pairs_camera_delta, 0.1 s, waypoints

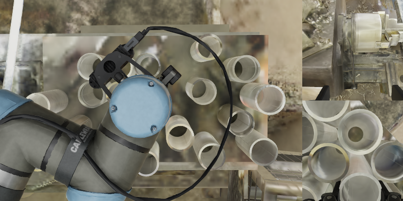R -4 -9 857, 2 -7 100, 70 -71 -7, 53. L -1119 296 613, 2 -54 84, 100 0 -2, 88. Camera 1008, -2 7 -100

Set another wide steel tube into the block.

R: position x=-1 y=+1 z=+1 rotation rx=-0.2 ry=-0.1 rz=-0.3 grip=+9
